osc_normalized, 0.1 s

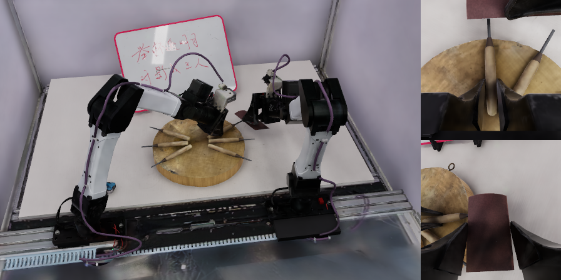R 350 -230 84, 73 52 -43, 40 -85 -34, 66. L 317 -109 64, 34 -68 -65, -89 -46 1, 15. Camera -739 62 1041, 72 -10 -69, -13 -99 0

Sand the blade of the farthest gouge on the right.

[-0.011, 0.017, 0.001, 0.009, -0.014, 0.009, -0.09, 0.000, 0.000, 0.000, 0.000, 0.000, 0.000, 1.00]
